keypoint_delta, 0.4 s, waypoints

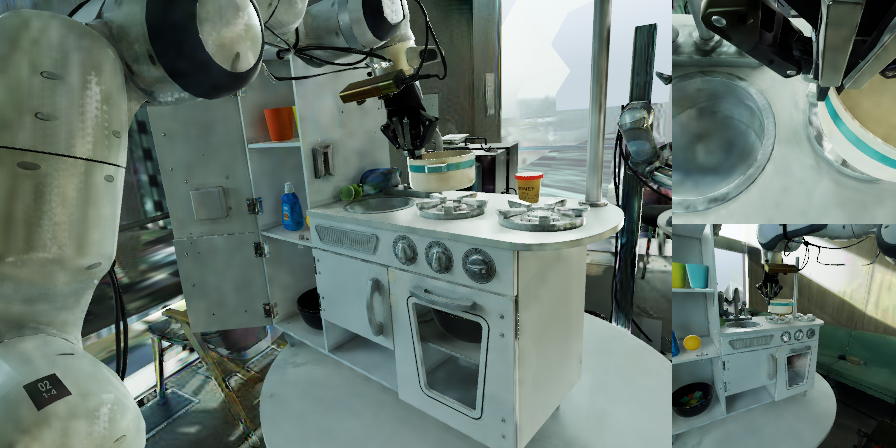R 149 104 846, 17 98 9, 64 -4 -76, 5. Camera 204, -3 24 97, 99 10 0

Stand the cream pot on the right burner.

R597493414498500496493501503
